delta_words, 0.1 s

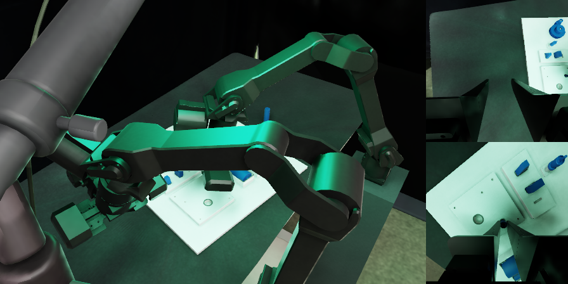R -12 615 607, -20 98 -3, -14 0 99, 9. L -190 519 426, -33 88 36, 74 0 67, 40. Camera 652, 0 63 78, 100 0 0

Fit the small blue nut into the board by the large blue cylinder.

R away 1 tipaway 1 cw 1 open 16 L right 0 tipaway 0 close 1
